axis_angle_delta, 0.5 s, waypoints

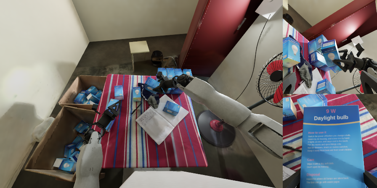R 638 -45 197, 31 70 -65, 91 -41 0, 65. L 459 209 249, 88 -48 -3, -22 -46 86, 89. Base. Head 0 57. Camera 160 62 830, 54 0 -84, 0 -100 0

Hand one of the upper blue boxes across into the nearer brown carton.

right position: -8.7 11.6 1.4; rotation: 0.93 -0.36 0.02 10.9; gripper: 6.2
left position: -0.1 -0.2 -0.1; rotation: -0.80 -0.60 0.04 0.1; gripper: 8.9
base: 0.0 0.0 0.0
